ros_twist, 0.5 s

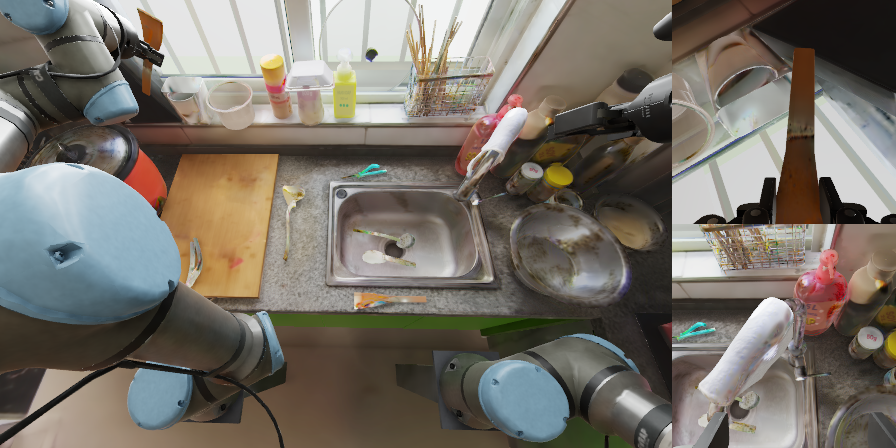R 376 -369 609, 52 1 -85, 0 -100 -1, 88. L 691 458 544, 72 16 -68, 23 86 45, 31. Camera 51 -1 941, 44 2 -90, 2 -100 -2

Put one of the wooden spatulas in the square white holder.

right_twist: {linear: {x: 0.000, y: 0.000, z: 0.000}, angular: {x: 0.00, y: 0.00, z: 0.00}}
right_gripper: {position: 0.088}
left_twist: {linear: {x: 0.118, y: 0.041, z: 0.009}, angular: {x: -0.64, y: -0.14, z: 0.56}}
left_gripper: {position: 0.000}
